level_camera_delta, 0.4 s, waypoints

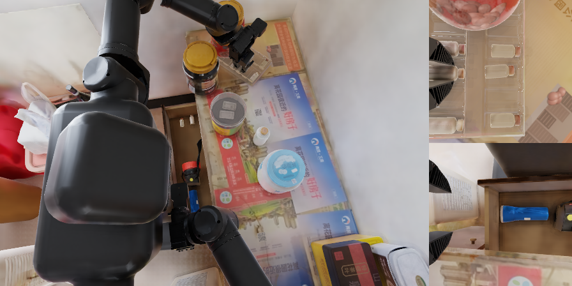R -75 857 -51, 2 99 -10, 99 0 17, 49. L 115 915 616, 9 98 20, 78 5 -63, 20. Camera 943, 0 96 29, 100 0 0

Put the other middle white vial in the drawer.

R500500500500500500501 L500495501500500500489
